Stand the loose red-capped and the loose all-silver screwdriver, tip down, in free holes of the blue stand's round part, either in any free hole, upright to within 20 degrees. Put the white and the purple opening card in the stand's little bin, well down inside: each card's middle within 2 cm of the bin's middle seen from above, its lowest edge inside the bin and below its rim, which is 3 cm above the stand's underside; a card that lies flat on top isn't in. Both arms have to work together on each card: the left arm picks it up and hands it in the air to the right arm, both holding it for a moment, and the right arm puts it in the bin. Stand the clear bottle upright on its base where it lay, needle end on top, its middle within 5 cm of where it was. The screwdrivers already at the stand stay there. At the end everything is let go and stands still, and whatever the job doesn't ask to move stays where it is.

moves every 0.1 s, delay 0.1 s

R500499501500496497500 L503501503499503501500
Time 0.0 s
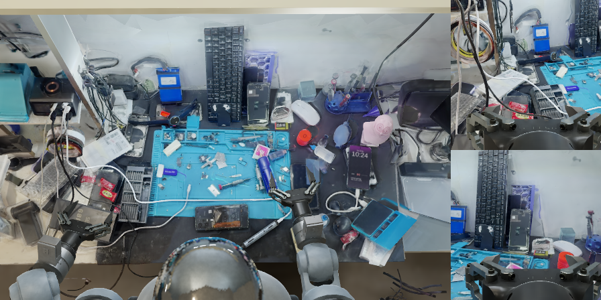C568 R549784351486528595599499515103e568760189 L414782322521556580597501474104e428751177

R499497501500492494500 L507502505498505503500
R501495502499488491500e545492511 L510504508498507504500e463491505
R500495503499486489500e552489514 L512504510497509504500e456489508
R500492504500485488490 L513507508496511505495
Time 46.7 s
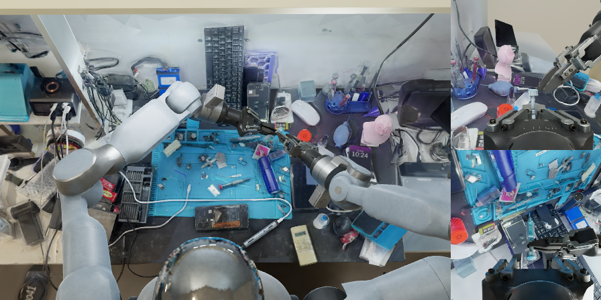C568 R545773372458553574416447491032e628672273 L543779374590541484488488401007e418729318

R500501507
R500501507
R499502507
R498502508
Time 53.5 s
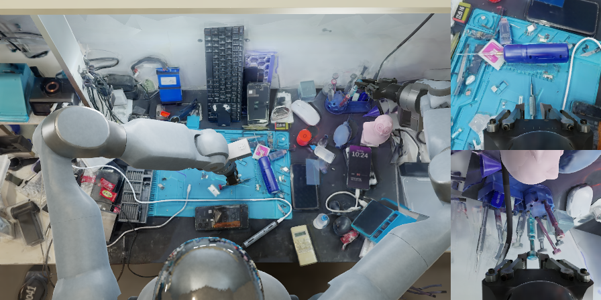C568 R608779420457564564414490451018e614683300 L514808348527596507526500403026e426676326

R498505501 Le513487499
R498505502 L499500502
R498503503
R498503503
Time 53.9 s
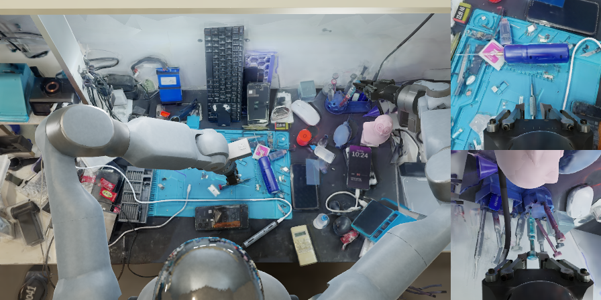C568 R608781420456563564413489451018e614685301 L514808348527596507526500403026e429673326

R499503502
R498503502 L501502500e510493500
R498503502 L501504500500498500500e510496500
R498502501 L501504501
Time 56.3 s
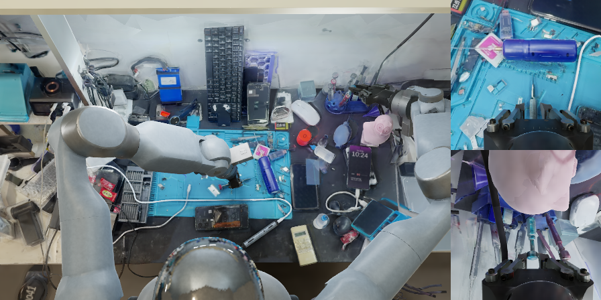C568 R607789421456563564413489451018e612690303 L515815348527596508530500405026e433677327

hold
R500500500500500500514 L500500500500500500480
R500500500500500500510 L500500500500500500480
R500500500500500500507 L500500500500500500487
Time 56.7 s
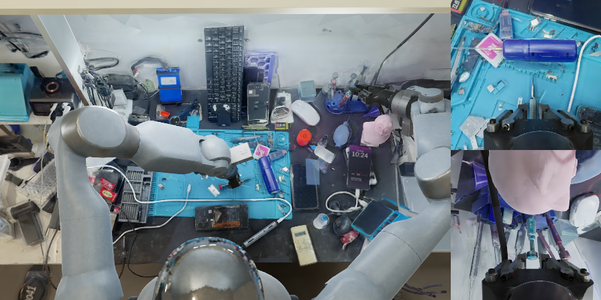C568 R607789421456563564413489451023e612690303 L515815348527596508530500405016e433677327

L500500500500500500495
L500500500500500500495
L500500500500500500495
R503496496 L500492500
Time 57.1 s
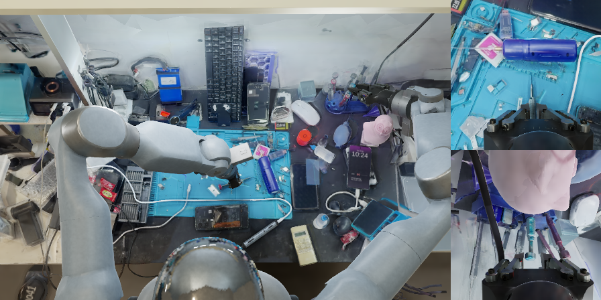C568 R607789421456563564413489451027e612690303 L515815348527596508530500405012e433677327

R505492492 L500484500
R508490489 L501480501502504500490
R508490488 L502480500503507500490
R509487485 L503485501506511501490
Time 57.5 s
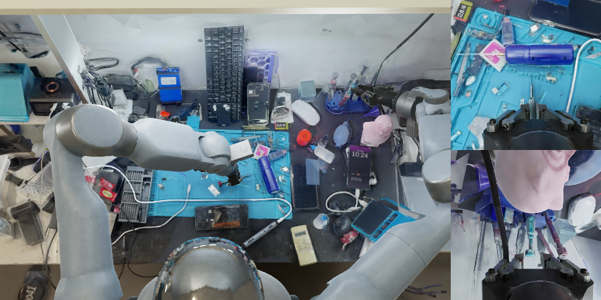C568 R609786418456563564413489451027e614687300 L515810349527596509527502404012e433673326

R511484483499501500500 L504489502508515502490
R510484482498502500500 L504493500507517502490
R507484482497502501500 L503494502508516501490e499496499
R502485482496502501500 L502494503508516501490e496498499
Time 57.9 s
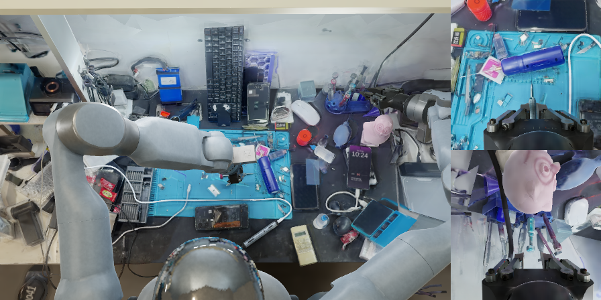C568 R613779411457565563413488453027e619680293 L517805351527595514505513401012e435667325

R500486482495503501500 L504494500507516501490
R491488483495503501500 L505492502508516502490
R486491484495503501500 L503493502508516502490
R476494485495502501500 L503494502508516502490e493501500
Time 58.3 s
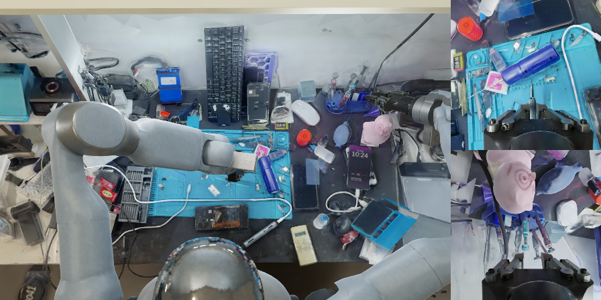C568 R613774405460569561410485458027e622673286 L518802352529594519481525405012e436665324

R472497486495502501500 L502494503508516502490e488505501
R468498485495502501500e506494484 L505494500507516500490
R469498485494503501500e506496484 L505493501508516501490
R467496486495503502500 L502494502508516502490
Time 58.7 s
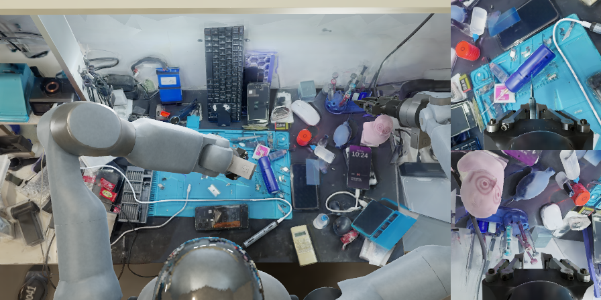C568 R604773399463573557409482464027e624669280 L520799354532592523458536417012e434664324

R467495488496503501500 L503494502508517502490e488505500
R468497486495502501500 L502494503508516502490e482509502
R467498485494502501500 L505494501507515500490
R469498486494503501500 L506493500508516501490
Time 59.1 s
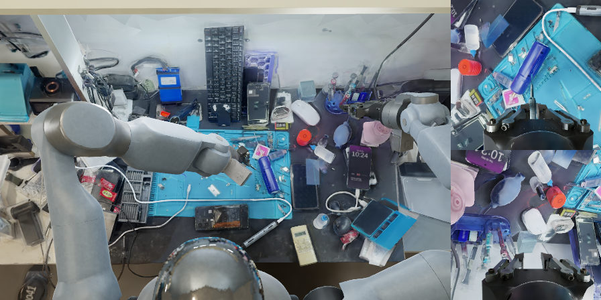C568 R592772394465577553407478470027e624666277 L521796356536590526438544435012e431663323

R467496487495502501500 L503493503509516502490e491502499
R468496487495502501500 L504493502508517501490e486507501
R468497486495502501500 L504495501507515500490
R469497486495502500500 L504494502508516501490
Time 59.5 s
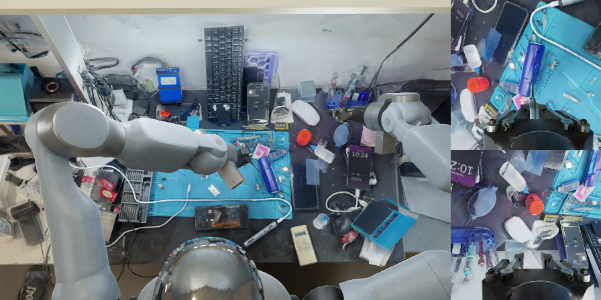C568 R580771388467581549406475477027e623663277 L523793358541587528424549458012e429663322

R469497486495502500500 L504493503508516502490e492502499
R468496487495502501500 L504493504508516502490e487506500
R469497486494502501500 L505494503507515501490
R469497486495502500500 L504493504508516501490
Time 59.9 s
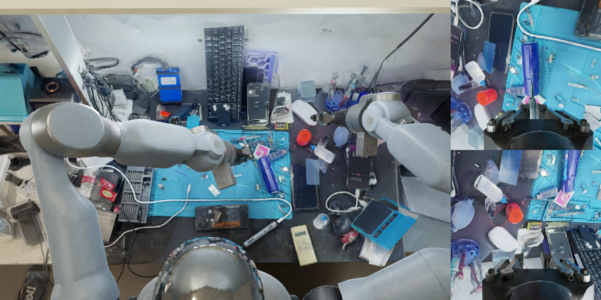C568 R568771383468584543405473484027e621660278 L524791359545585528415550484012e427663322

R470497486495502500500 L504492506509516501490e491502499
R469497486495502500500 L503493506509515501490e488506500
R470497487495502500500 L505493504507515500490
R470497486495502501500 L505493504508516501490
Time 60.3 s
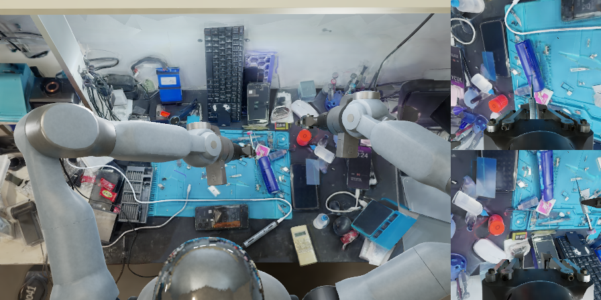C568 R557770377470587538405471491027e617656282 L526788361550582527414549511012e425663321

R471497486495503500500 L503492507509516502490e493502499
R471497487495503500500 L504492505508516501490e489506500
R471497488495501500500 L504493505507514500490
R483499492497501500500 L503496503505508500490
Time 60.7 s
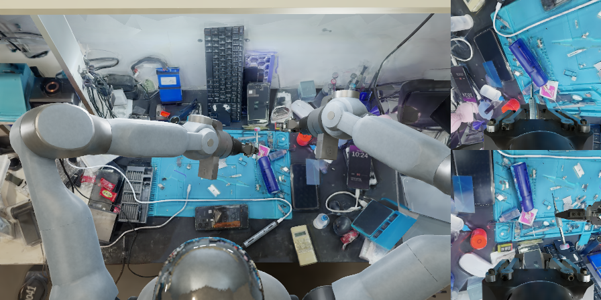C568 R545769372471590533405470498027e612652286 L527785362555580524419544538012e423663321

R486499493498501500500 L502496504505508501490
R486500491497501500500 L503495503505511501490e492507501
R484499492497500500500 L502494504505509500490e489509501
R491500495 L502497503503504499490
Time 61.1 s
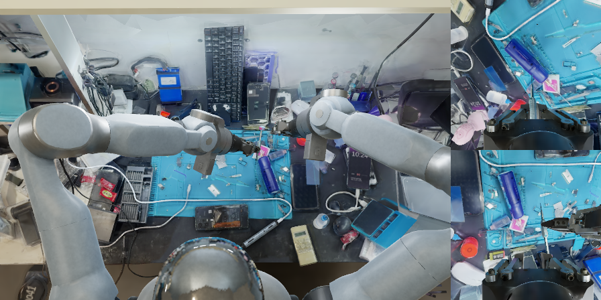C568 R539768369472591529405470501027e608649289 L528783364556580522424539553012e422663321

R493500496499501500495 L503498500502504500490
R492500496499501500495 L503498500502505500490
R491499496 L502498501502504500490e494507501
R493500496499500500500 L501498502502503500490e492508501
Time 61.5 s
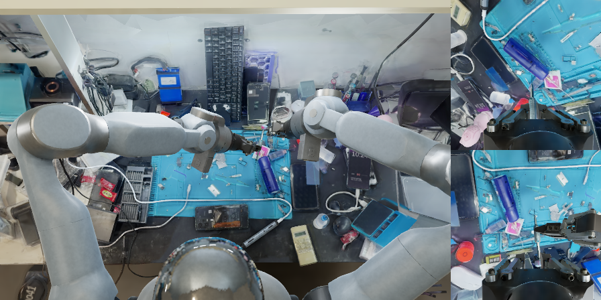C568 R536768368472592529405470503023e606648290 L529782364558579521428537559012e421664321

R494500496498501500500 L502498501501503500490
R494500496 L502498501501503500490
R494500497 L502497501502503500490
R496500497 L502498501
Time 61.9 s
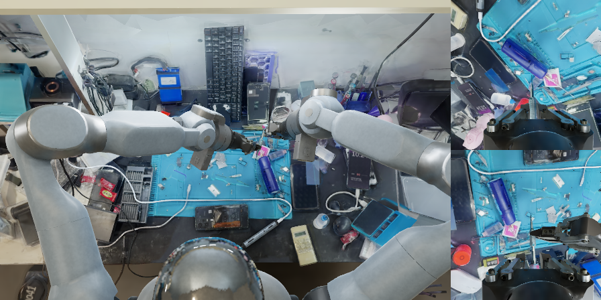C568 R534768367472592527405470504023e605647291 L529782365558579520430535563012e420666321

R497500497 Le495506501
R499500498 Le494507501
hold
hold
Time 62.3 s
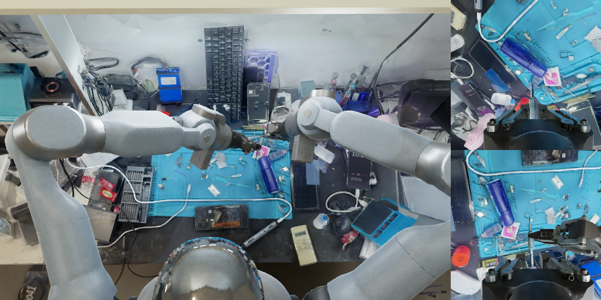C568 R533768366472592527405470504023e605647291 L529782365558579520431535564012e419667321

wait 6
R499505504
R498510507500499499500
R498513509
R498511509500499499500
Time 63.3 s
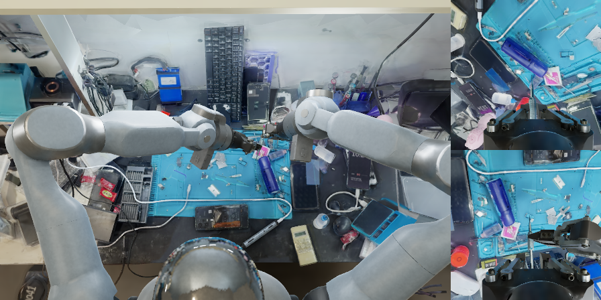C568 R532770367473592527404471503023e603648293 L529782365558579520431535564012e418667321

R499509507
R498507506
R499505505
R499505505
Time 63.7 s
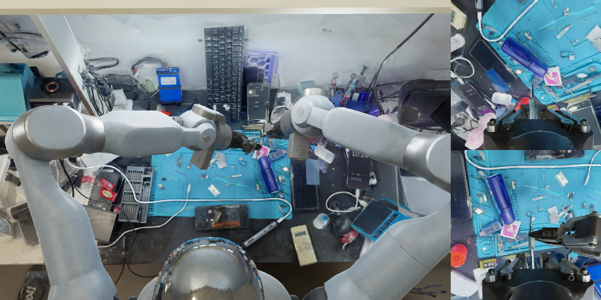C568 R532774370473593526404472503023e601649297 L529782365558579520431535564012e418667321

R498506505500500499500
R498507505
R498505504
R500503503500500500478
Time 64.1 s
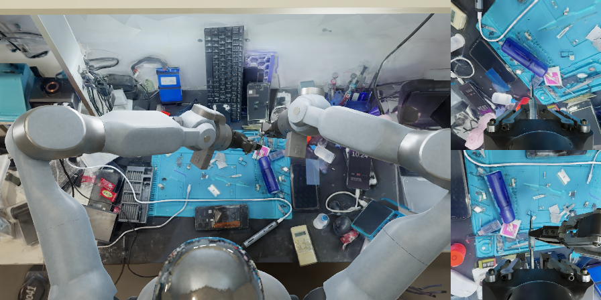C568 R531776371474593526404473502023e599650299 L529782365558579520431535564012e418667321

R499501502500500500478
R500500501500500500488
R500500501500500500495e503503500
R500501501500500500495
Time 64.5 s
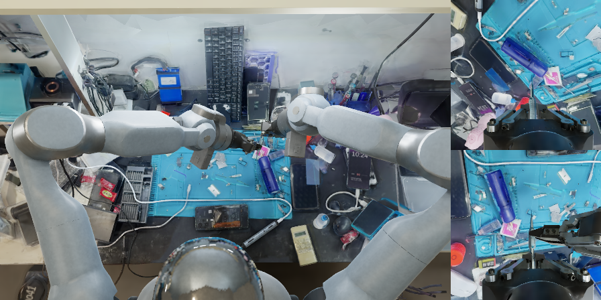C568 R531776372474593526404473502006e599650300 L529782365558579520431535564012e418667321

R499501500500500501495
R500500500
hold
hold
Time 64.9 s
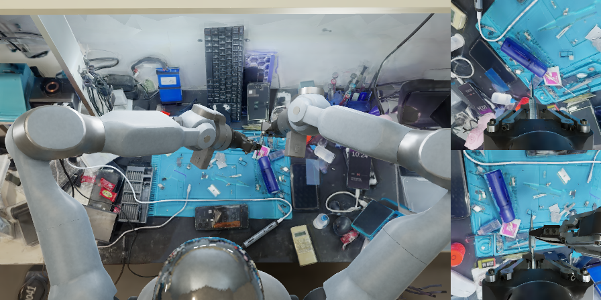C568 R531776372474593526404472502006e600651299 L529782365558579520431535564012e418667321

hold
L500500499500500499514
L500500499500500500514
L500500499500500500512
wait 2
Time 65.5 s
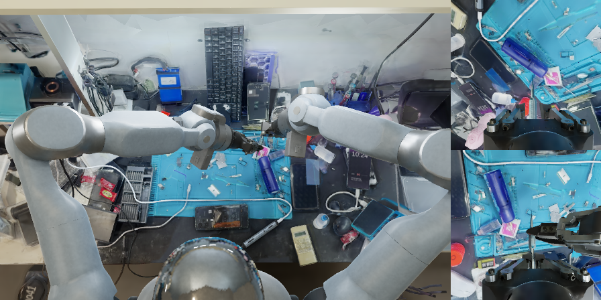C568 R531776372474593526404472502006e600651299 L529782365559579520431535564025e418667321

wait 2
R510500505503503498495 L494495499
R520499510506506496495 L489491497
R528498511507508494495 L487491497
R531497513508509493495 L488493495
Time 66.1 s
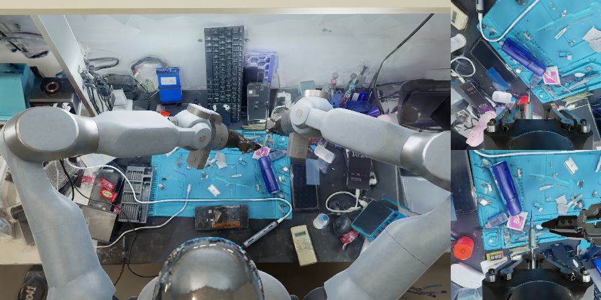C568 R537776375479592533403476507006e601651298 L527779364559578521431535564025e415665320

R525498510507507495495 L490495496
R525499510506507495495e508504495 L488497496
R531498512508508493495e508505496 L484499496
R524499510507507495495 L485500497e484503494
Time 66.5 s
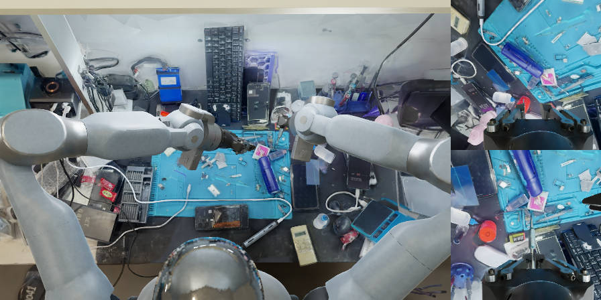C568 R549774381492589546403483516006e603651296 L522777363559578521431535564025e411663317

R524500508506507495495 L484500496e483504494
R530498513507509494495 L482501494
R526500510506507495495 L484501494
R526500511507507494495 L484501495
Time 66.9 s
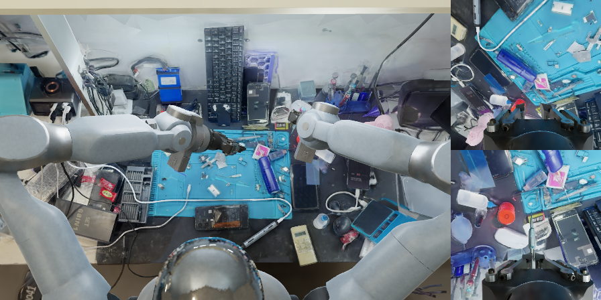C568 R560773387504583555404488525006e604652296 L515776362559578521431535564025e404664314

R531499512508509493495 L482501495
R525500509506507495495e502507503 L483502496
R525501511506507495495e501509506 L483501495
R530500516508509494495 L481500495
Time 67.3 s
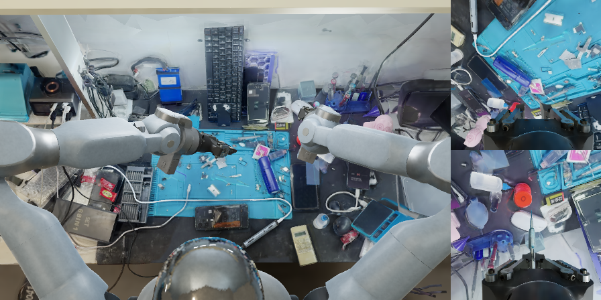C568 R571773392518576563407493535006e604654297 L508776360559578521431535564025e399664310

R524501513506507494495 L483501496e484505491
R523504514506507494495 L484501496e483507491
R527506520509509493495 L482501495
R522507515506507494495 L486501495
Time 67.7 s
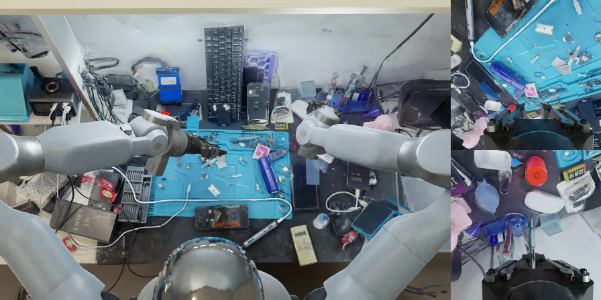C568 R582773399531566568411496545006e602657302 L501776359559578521431535564025e392665306

R518509515505507495495e495520515 L488501496
R518507519507507495495e496525516 L488501496
R515510516506506496495 L487501497
R511506512504505497495 L491501498
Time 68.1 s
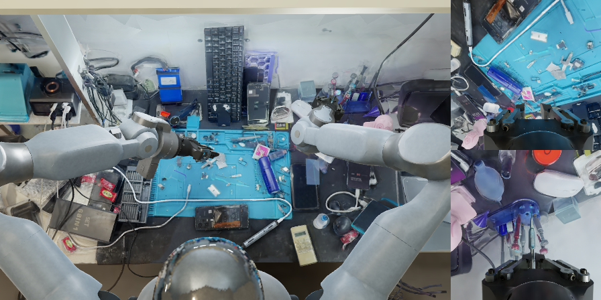C568 R590777405543557570416497554006e599665309 L496776357559578521431535564025e388665303

R508505511504504497495 L493501498
R507504510504503497495e500518506 L493501498
R506505508502502497495e504518504 L493501498
R506504506502503499495 L494501498
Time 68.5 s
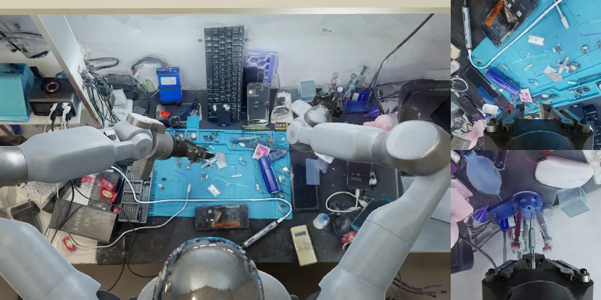C568 R593779409549552570418498558006e596671313 L493776357559578521431535564025e386665301

R505502506502502499495 L495501498
R503502505502502499495 L496501498
R503502505e504514501 L496501499
R502502505501501499495e507516499 L496501499
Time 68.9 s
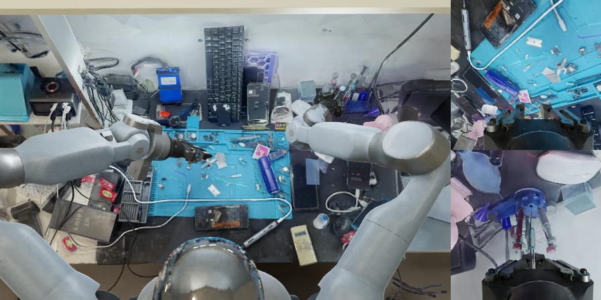C568 R595780412551549570420498560006e596675314 L491776356559578521431535564025e385665299

R505503503501503499495 L496501499e495505497
R502502502 L497501499e495505498
hold
hold
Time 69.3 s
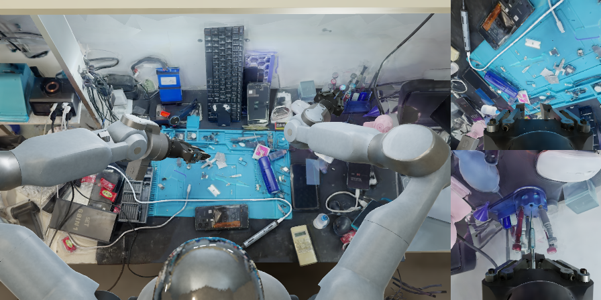C568 R596780413554548570421498562006e597679314 L490776356559578521431535564025e383666298

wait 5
R501502501
R501504501
R501506501
R500506502499499501495e510513495
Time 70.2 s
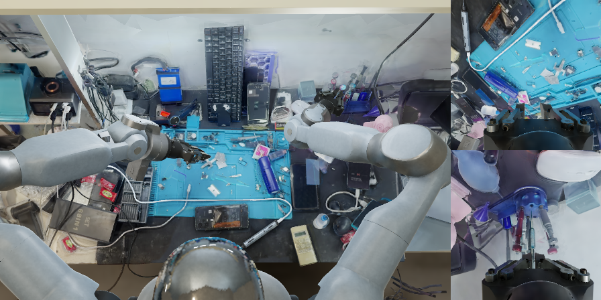C568 R596781413554548569422498562006e597680314 L490777356559578520431535564025e383666298

R501505502e513515493
R504506500
R502505501
R502504503
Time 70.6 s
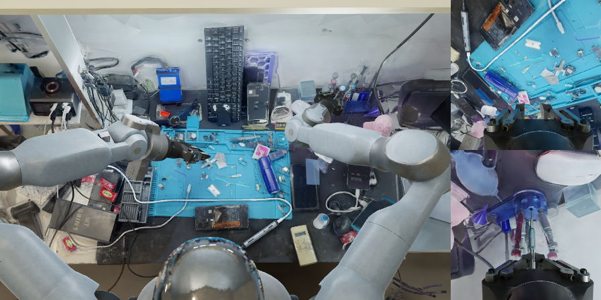C568 R597783414553549569421498562006e600684313 L490777356559578520431535564025e383666298

R502503503e507511496
R501504503e509513495
R504505501
R503504501
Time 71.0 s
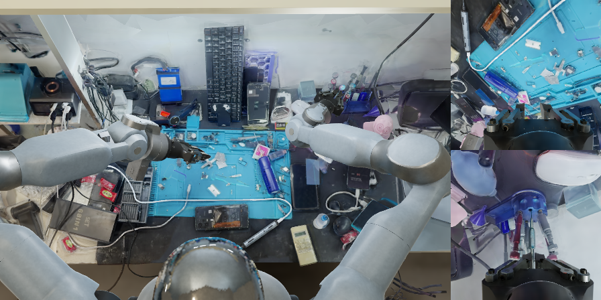C568 R597785415553549569421498562006e602688312 L490777356559578520431535564025e383666298

R503504501
R501505500e506512496
R500505500e507514495
R502507499
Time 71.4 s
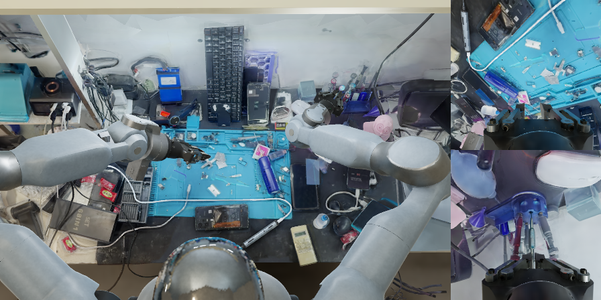C568 R597786415553549570421498561006e602690312 L490777356559578520431535564025e383666298

R502507500
R501507501
R499506501e504512497
R500506501e505513495
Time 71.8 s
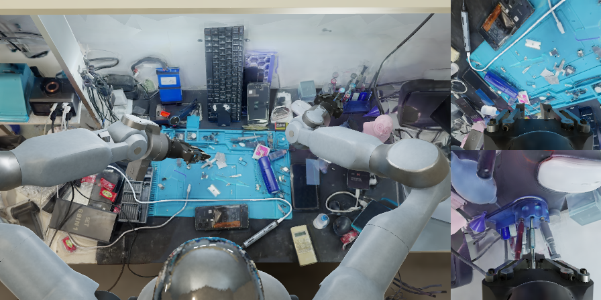C568 R597789415553549569421498562006e603694311 L490777356559578520431535564025e383666298

R503508499
R502506500
R501506501
R501506501e503512496
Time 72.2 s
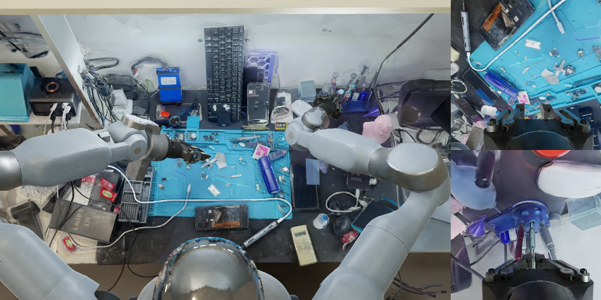C568 R598792415553549569421498562006e604697311 L490777356559578520431535564025e383666298

R501506501e504513495
R502504500
hold
hold
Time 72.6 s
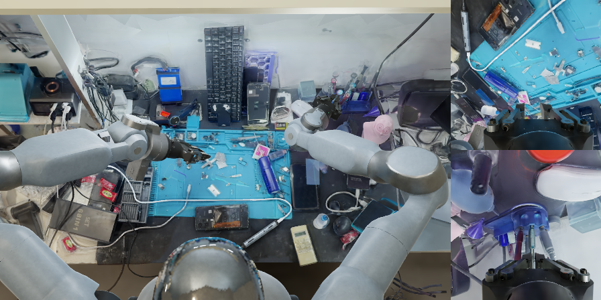C568 R597793416553549569421498562006e604701310 L490777356559578520431535564025e383666298

hold
hold
hold
R500500500
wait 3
R500500500500500500514
R500500500500500500510
R500500500500500500507
hold
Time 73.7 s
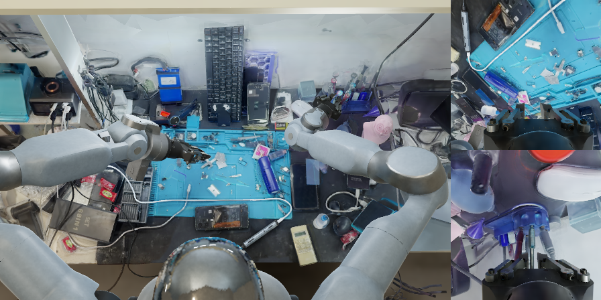C568 R598793416553549569421498562014e604701310 L490777356559578520431535564025e383666298

hold
hold
R493494492
R486488483
R480485478499501502500
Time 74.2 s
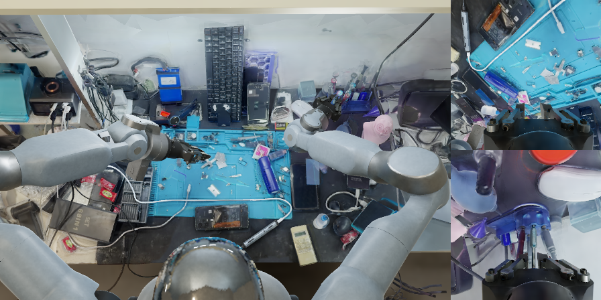C568 R597792413554548569422498562015e605700309 L490777356559578520431535564025e383666298

R480485476498503503500e508497493
R485489481496508506500e504502497
R491497484493512508500
R495498489493514508506
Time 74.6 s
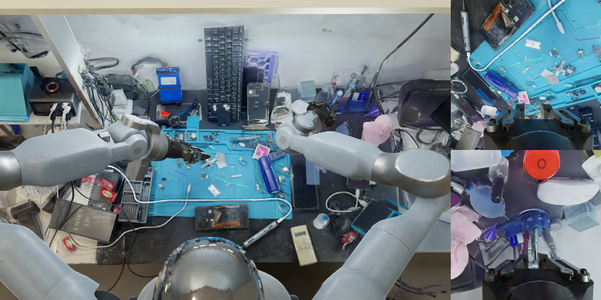C568 R591788404557555561428498570015e606698308 L490777356559578520431535564025e383666298

R498497493493515508506
R499497493493515509500
R500497493493515509500
R500497493493515508507
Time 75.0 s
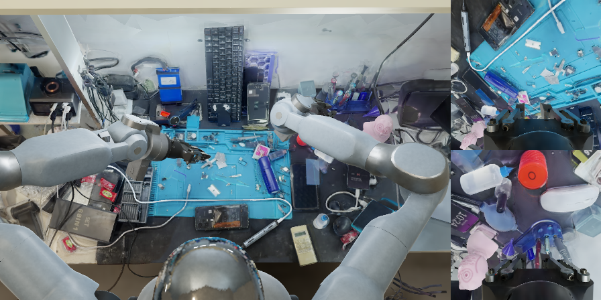C568 R591788398560569540445499584020e603698311 L490777356559578520431535564025e383666298

R500497493493516508507e486490511
R500498493493516508505e486487511
R502495495493515507500
R502498492492515508500
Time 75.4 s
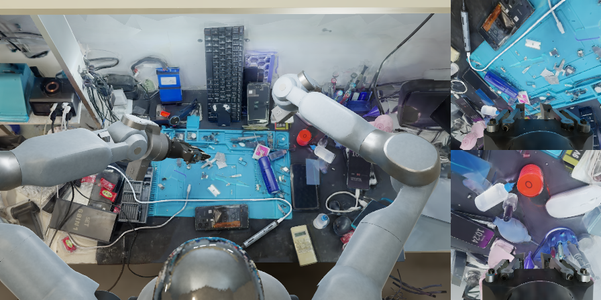C568 R590788394558580517466505594026e598695315 L490777356559578520431535564025e383666298

R501498492493516509500
R501500491494516508508e484484510
R502497493495516506508e483481510
R503497494497515505505
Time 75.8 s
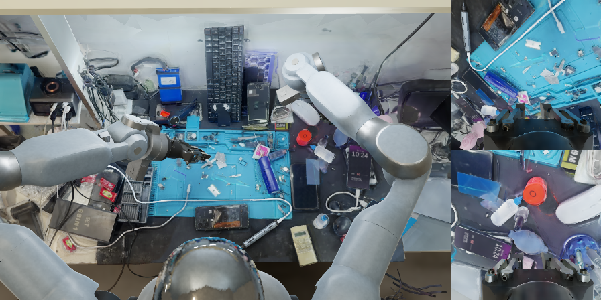C568 R589789389548588495487513598031e593692318 L490777356559578520431535564025e383666298

R503499493499515505500
R501502490500514505500
R499502490502513505500
R499504488505513504500e510488493
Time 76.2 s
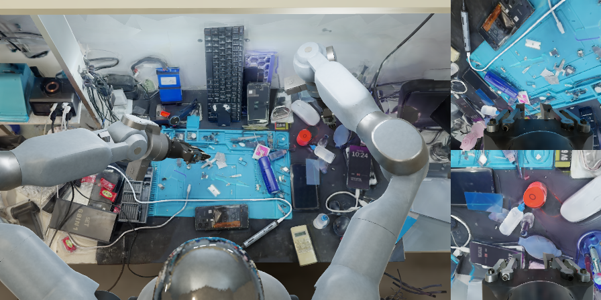C568 R589789385539591484507515599034e592689318 L490777356559578520431535564025e383666298

R498505488506513503500e513485491
R498504487508511501500
R497507487510511501500
R494508484511511501508
